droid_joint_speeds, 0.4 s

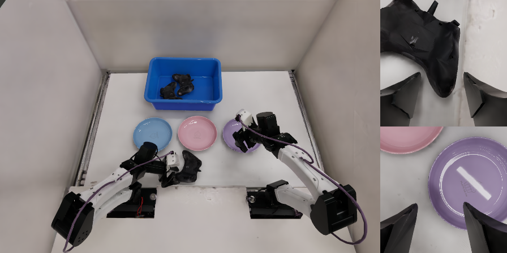R joints 21 60 40 -26 -18 -20, 243 -168 120, 50 52 -70, 73 -69 1, 64. L joints -30 44 8 -12 49 26, 91 115 37, 1 -88 -48, -97 -12 21, 65. Camera -175 39 967, 49 2 -87, 3 -100 -1

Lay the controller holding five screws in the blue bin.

[0.00, 0.00, -0.01, 0.01, -0.01, 0.01, 0.31, 0.00, -0.07, 0.08, -0.14, 0.00, -0.01, 0.31]
